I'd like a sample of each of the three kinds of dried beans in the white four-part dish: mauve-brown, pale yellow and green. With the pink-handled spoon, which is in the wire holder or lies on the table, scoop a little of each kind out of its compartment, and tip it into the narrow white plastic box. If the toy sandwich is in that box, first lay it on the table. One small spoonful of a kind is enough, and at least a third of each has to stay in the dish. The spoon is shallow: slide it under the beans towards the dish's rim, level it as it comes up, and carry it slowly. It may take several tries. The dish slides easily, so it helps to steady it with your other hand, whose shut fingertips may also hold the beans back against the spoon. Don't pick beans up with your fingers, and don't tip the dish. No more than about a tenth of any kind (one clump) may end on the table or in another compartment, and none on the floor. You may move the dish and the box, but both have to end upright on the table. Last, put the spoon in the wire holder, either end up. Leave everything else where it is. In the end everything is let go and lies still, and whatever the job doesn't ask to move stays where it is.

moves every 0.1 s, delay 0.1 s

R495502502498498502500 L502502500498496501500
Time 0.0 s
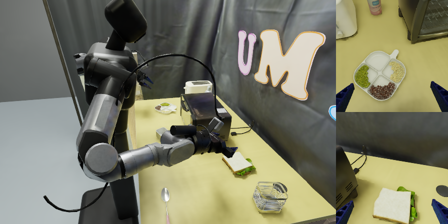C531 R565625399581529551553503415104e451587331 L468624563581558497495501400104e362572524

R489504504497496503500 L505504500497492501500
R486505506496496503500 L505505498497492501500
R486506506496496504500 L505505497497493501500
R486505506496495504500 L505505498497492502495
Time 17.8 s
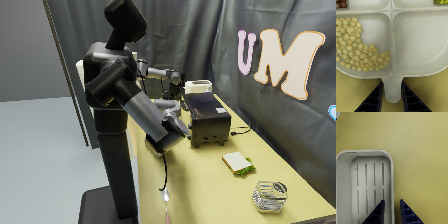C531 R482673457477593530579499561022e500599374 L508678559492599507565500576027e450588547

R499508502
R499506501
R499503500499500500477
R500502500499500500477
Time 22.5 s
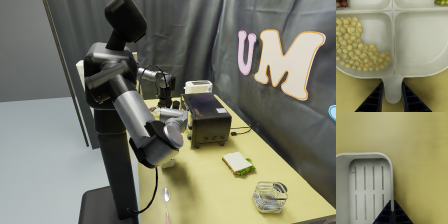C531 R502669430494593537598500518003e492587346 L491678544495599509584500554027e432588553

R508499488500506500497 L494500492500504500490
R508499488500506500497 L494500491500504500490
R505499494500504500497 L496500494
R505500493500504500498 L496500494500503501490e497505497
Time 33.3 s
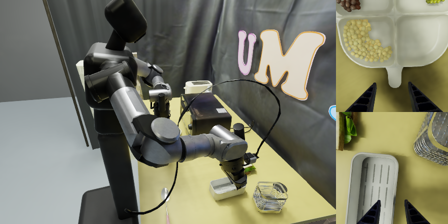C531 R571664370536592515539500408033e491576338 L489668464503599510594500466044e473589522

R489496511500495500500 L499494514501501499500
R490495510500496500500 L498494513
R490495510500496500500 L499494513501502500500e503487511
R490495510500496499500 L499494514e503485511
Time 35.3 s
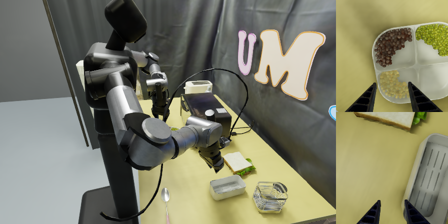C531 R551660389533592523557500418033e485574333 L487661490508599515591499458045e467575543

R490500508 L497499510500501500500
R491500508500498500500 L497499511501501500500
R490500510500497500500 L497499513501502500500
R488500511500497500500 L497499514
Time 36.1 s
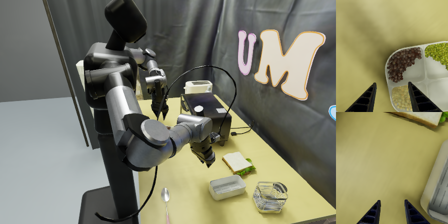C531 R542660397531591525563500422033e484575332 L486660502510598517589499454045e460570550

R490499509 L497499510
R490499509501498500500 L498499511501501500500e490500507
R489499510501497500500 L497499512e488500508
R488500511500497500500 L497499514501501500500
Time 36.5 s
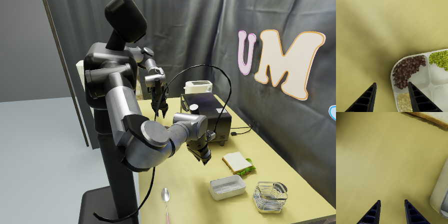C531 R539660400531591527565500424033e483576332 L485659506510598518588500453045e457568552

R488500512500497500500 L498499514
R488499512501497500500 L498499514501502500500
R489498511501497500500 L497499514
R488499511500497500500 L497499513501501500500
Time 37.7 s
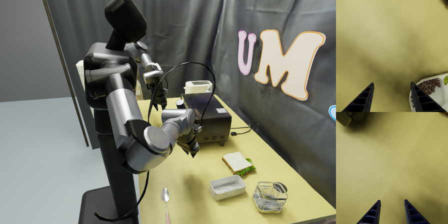C531 R526659412528591530573500431033e483581335 L484657522514597521584500446051e446561560

R491499509 L498499511501501499500
R491499509500497500500 L499499511501501499505
R490499510500497500500 L498499512501501500505
R490498512501497500500 L498500514501502500500
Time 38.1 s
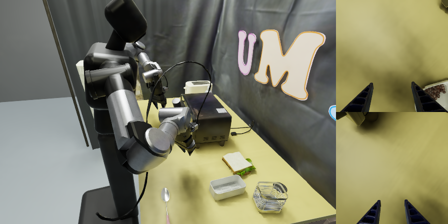C531 R522659416527591531575500434033e483584337 L484656527516596523583499444055e441558561

R490499512501497500500 L498500515501502500500
R490499512500497500500 L497500515502501500500
R489499512500497500500 L498499515502501499500
R490498513501496499500 L498499514
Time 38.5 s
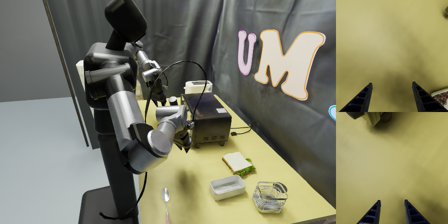C531 R518659420526591532578500437033e484586339 L484656533518595524582499442055e438556562

R492498509 L497500511501501500500
R492499509500498500506 L497500511501501500505
R491499511500497500506 L498500513501502500505
R490498513501496500500 L498500515501502499500
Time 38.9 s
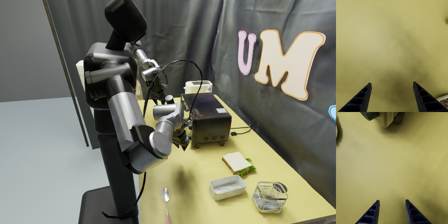C531 R514658425525591534580500440039e484589341 L484655538520595525580499440060e434553563

R490499513500497500500 L498500515501501499500
R490499513500497500500 L497500515502501500500
R490498513501497500500 L498499515
R490498512501497499500 L497499514501502500500
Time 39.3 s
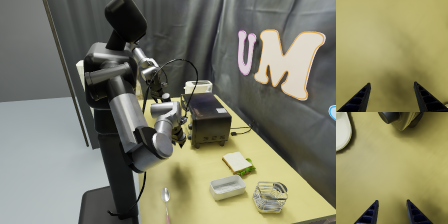C531 R511658429524591535582500443039e485592344 L484655543521594526579500438060e432550564

R492499509 L498500511
R492499509500497500505 L498501506
R492499511500497500505 L498501502
R491499514501496500500 L497501501
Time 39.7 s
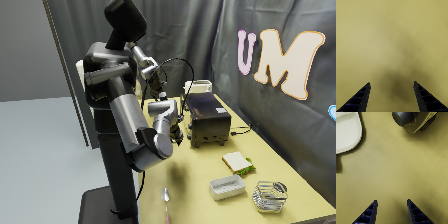C531 R507658434522591536585500447043e485595348 L484654546522594527578500437060e430549564

R491499513500496500500 L498501501
R491499512500497500500 L498501500
R491499513501497500500 L498501500e497504500
R491499512501497500500
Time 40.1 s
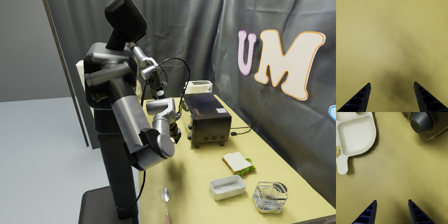C531 R504658438521590537587500450043e486598351 L483655546521594526578500437060e430549564

R493498509
R493498510500497499506
R492499512500496499506
R491499513500496500500
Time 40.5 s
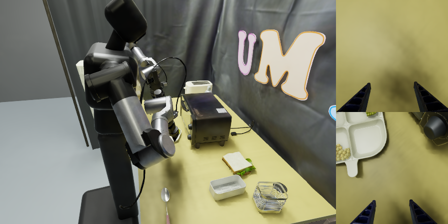C531 R501657442520590538589500454048e487600355 L483655546521594526578500437060e429550564

R492499512500497500500
R492500512500497500500
R491500511500497500500
R492500511500497500500
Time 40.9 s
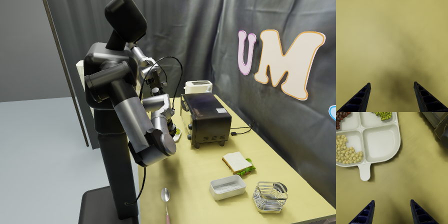C531 R497657447518590539591500458049e487603360 L483655546521594526578500437060e429550564

R494500509
R495500508500498499506
R495500508500498499506
R494500508500498500500
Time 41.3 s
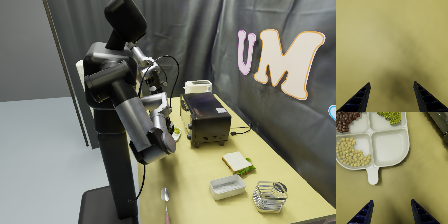C531 R495657451517590540592500461054e488604363 L483655546521594526578500437060e429550564

R495500507500498500500e507498506
R496500506e508497505
R497500506500498500500
R496500506
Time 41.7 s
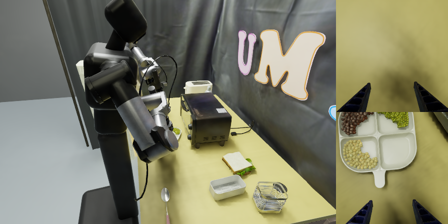C531 R493657453516590540593500463054e490604366 L483655546521594526578500437060e429550564

R497500505500498500500
R497500504
R497500504
R497500503
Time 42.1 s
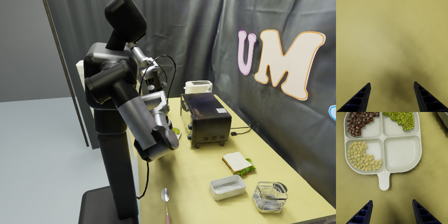C531 R491657455516590540593500464054e490605368 L483655546521594526578500437060e429550564

R498500503501499500500e506496501
R499500503e507495501
R499500502
R498500503500499500500
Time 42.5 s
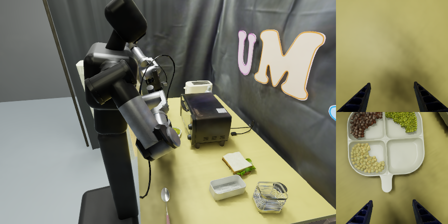C531 R491657456515590541594500465054e492604369 L483655546521594526578500437060e429550564

R498500504
R498500503
R498500503500499499500
R498500503e506497504
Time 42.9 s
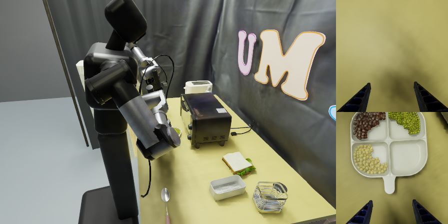C531 R490657458515590542594500466054e492604370 L483655546521594526578500437060e429550564

R497500503e507496504
R499500502500499500500
hold
hold
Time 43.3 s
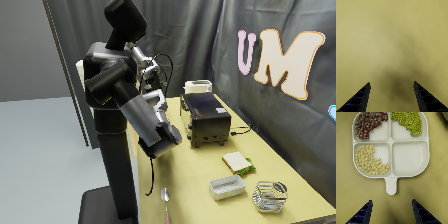C531 R489657458515590542594500467054e494604373 L483655546521594526578500437060e429550564

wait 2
R500515502494500502500
R500529503490500504500
R501525502491500503500
R501521502494501502495
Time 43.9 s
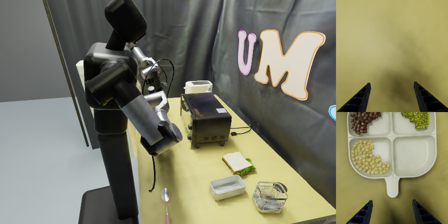C531 R489665459511594532594500467054e494605377 L483655546521594526578500437060e429550564

R501520503495500501495
R500518502495500501500e503500512
R500513502497500501500
R501510503499500501488
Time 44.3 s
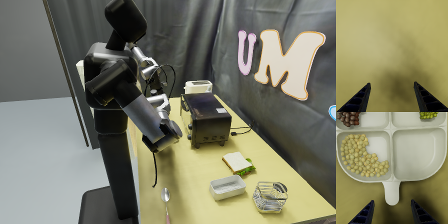C531 R490672460510596526594499467047e494606382 L483655546521594526578500437060e429550564

R500509502499500501488
R500508502500500500494
R499508502
R499508502
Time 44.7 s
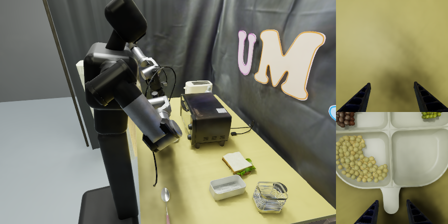C531 R490675461510596526594499467038e494606383 L483655546521594526578500437060e429550564

R499507502
R500505501
R499503500499500500487
R499501501499500500487
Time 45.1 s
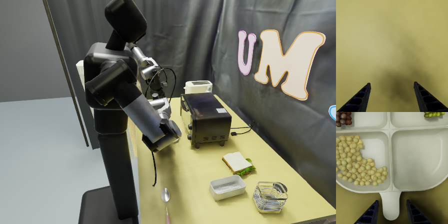C531 R490677462510596526594499467032e493606383 L483655546521594526578500437060e429550564

R499500501500500500493
hold
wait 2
R500500500500500500493
R499500500500500500493
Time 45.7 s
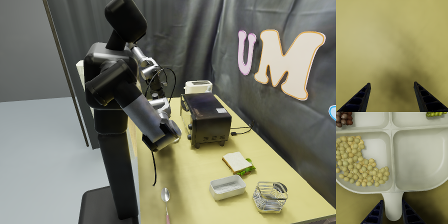C531 R490677462510596526594499467026e493606384 L483655546521594526578500437060e429550564

R499500500500500500493
hold
hold
R500500500500500501474
hold
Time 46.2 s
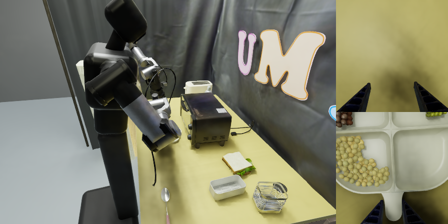C531 R490677462510596526594500467026e493606383 L483655546521594526578500437060e429550564

hold
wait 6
R500500492500501500490
R499500485500503499490
R498500476500506500490
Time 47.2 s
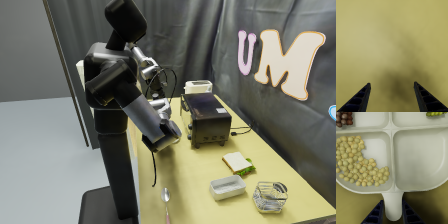C531 R490678458511596526593499463026e492606379 L483655546521594526578500437060e429550564

R496500471500507500490
R496500466500509500490
R495500464500510501490
R496499478500506501490
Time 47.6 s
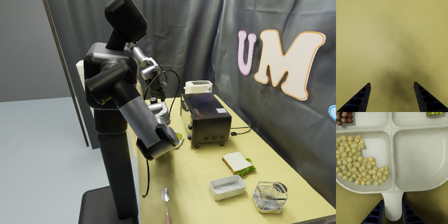C531 R490678445514596524588500452026e489605368 L483655546521594526578500437060e429550564

R497499479500506500490
R497499470500510500490
R498499467500512500490
R499499470500512500490
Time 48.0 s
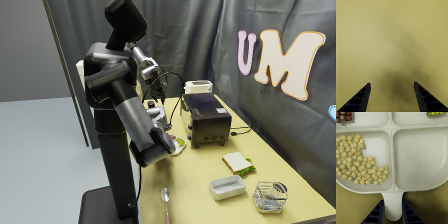C531 R490678433517596521579499439025e484603357 L483655546521594526578500437060e429550564

R500499473500513500490
R501499474500514500490e481495479
R502499477501515500490e481496482
R504499480501516500490
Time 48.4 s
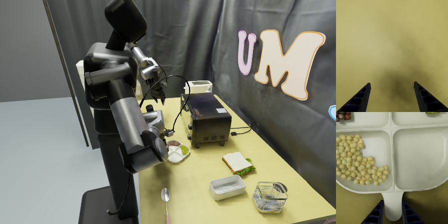C531 R490678423521596518567499425025e479601350 L483655546521594526578500437060e429550564

R506499483500516500490
R508499486500516500490
R512498489500516500490
R514498492500517500490
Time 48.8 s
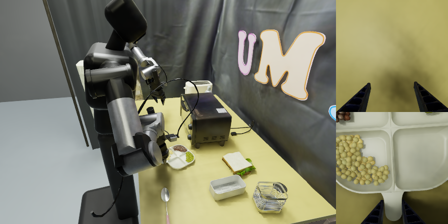C531 R494678416525596512544500410025e475601347 L483655546521594526578500437060e429550564

R517499498500517499490
R518500501500516499490
R520499504500516500490
R522499505500516500490
